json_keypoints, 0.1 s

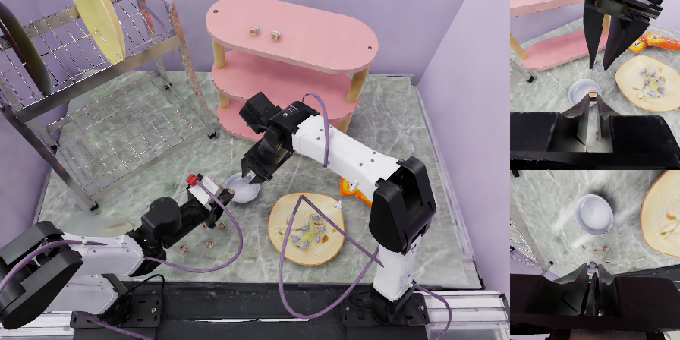R 283 1 153, 21 19 -96, -66 -69 -28, 20. L 245 56 132, 69 -72 -11, -72 -69 -4, 13. Camera -174 7 947, 51 -2 -86, -1 -100 1
{"right": {"points": [258.7, -22.2, 268.0, 296.7, 14.5, 158.4, 270.0, -13.3, 147.2]}, "left": {"points": [162.3, 141.8, 145.4, 233.1, 44.4, 131.6, 256.7, 66.8, 133.0]}}

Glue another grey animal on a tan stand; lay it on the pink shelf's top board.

{"right": {"points": [257.3, -16.2, 269.1, 296.8, 15.5, 159.4, 277.1, -4.6, 150.4]}, "left": {"points": [169.4, 133.0, 157.4, 245.4, 39.2, 155.0, 264.0, 58.0, 155.0]}}
